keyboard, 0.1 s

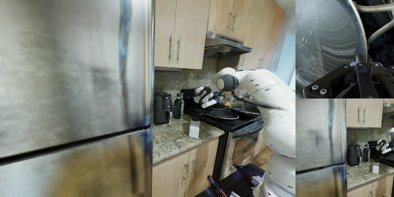R 704 398 995, 47 88 -4, -88 47 11, 7. Camera 484, 0 21 98, 100 0 0

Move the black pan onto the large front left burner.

> x7
